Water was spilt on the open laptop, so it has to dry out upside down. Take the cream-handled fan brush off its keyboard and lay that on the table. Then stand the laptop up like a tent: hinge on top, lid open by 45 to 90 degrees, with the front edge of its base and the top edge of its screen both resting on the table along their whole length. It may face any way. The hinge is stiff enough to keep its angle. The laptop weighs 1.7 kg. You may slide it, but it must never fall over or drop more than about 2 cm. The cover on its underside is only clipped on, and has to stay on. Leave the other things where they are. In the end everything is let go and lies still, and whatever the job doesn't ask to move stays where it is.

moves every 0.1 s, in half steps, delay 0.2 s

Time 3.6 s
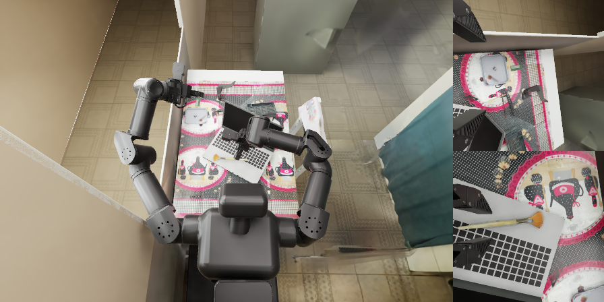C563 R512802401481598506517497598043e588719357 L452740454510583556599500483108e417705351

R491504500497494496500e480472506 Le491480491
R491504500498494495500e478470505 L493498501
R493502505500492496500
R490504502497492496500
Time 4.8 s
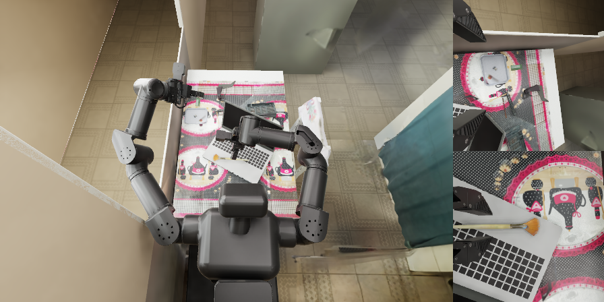C563 R508803400485599501508500600040e580713359 L452741454510583555599500483108e416703350

R491556496498500499493
R489560495500500500493
R491552496500498500490
R494542495498498499493
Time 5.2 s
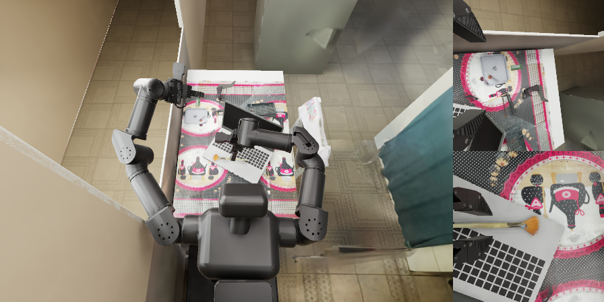C563 R507810401485599502508500600036e579717359 L452741454510583556599500483108e416703350

R497528496498500499493
R497520496
R498510499500500500473
R499504497500500500474
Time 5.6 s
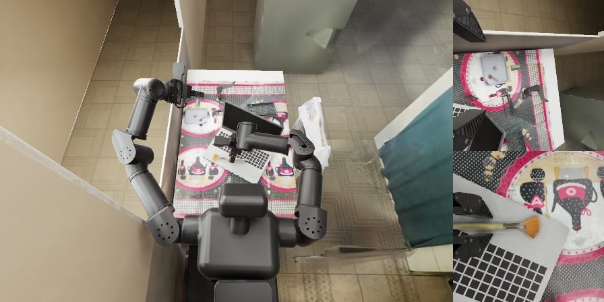C563 R506818401485599501507500600027e577721359 L452741454510583556599500483108e416703350

R501502498500500500483
R499502497500500500491
R503484493500500500491
R507468490500500500491
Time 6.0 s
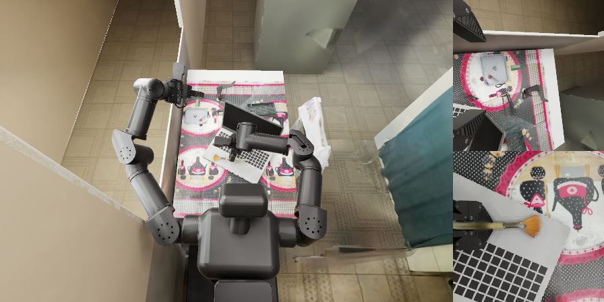C563 R506818401485599501507500600011e577721359 L452741454510583556599500483108e416703350

R512440494
R516424494
R509448500e519482498
R501480503e507500499
